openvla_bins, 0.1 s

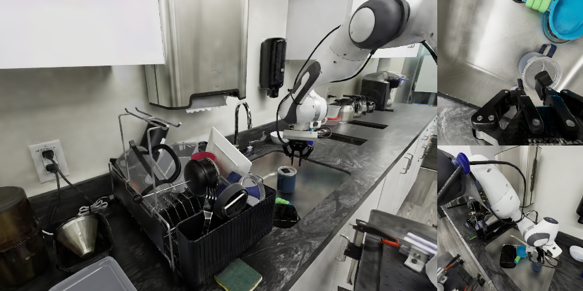R 362 80 1057, 4 93 36, -92 -10 38, 30. Camera 462, -2 -94 -35

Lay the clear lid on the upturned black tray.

128 128 128 128 128 128 87
